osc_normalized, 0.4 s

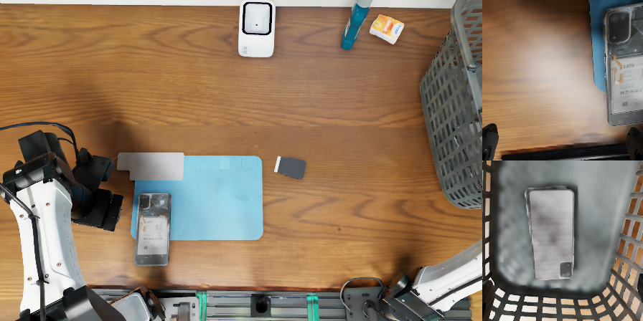R 313 -507 215, 19 -6 -98, 19 -98 9, 97. L 203 342 121, -1 -1 -100, -24 -97 1, 84. Camera 41 60 919, 31 -1 -95, -5 -100 0

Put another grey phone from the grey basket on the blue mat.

[-0.007, -0.004, -0.162, 0.065, 0.086, -0.029, -1.00, 0.000, 0.000, 0.000, 0.000, 0.000, 0.000, -0.70]
